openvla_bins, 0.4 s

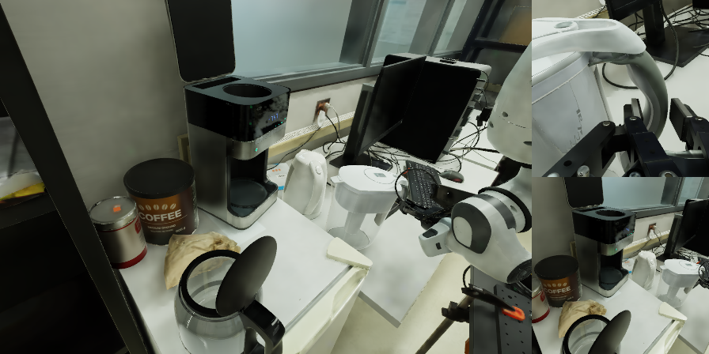R 440 80 818, -18 -31 93, 95 19 24, 32. Camera 523, 8 -83 -55

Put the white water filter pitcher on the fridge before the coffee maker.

128 128 128 128 128 128 93
